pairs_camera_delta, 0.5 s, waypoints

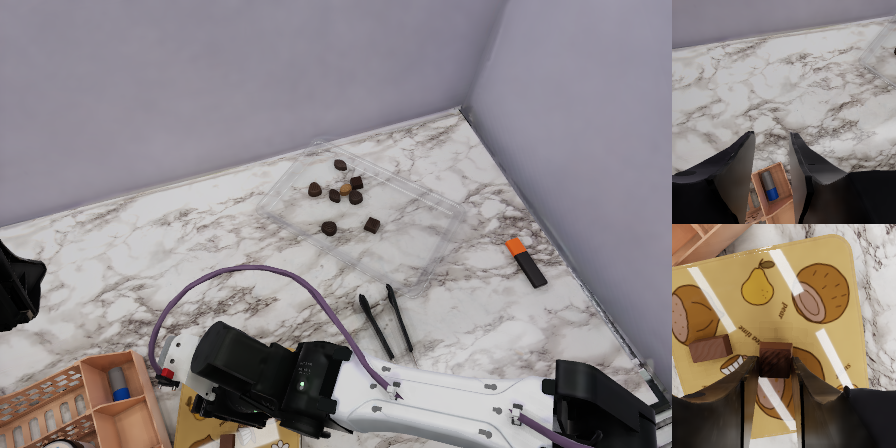R -144 251 620, -64 33 69, 15 -83 54, 25. L -350 48 474, -14 -54 83, 99 -13 8, 30. Camera 765, 0 -53 -85

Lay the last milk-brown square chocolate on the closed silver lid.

R: position x=-4 y=+11 z=+3 rotation rx=+0.4 ry=-1.4 rz=-1.3 grip=-12 | L: position x=+0 y=+0 z=-1 rotation rx=-0.1 ry=+0.1 rz=+0.0
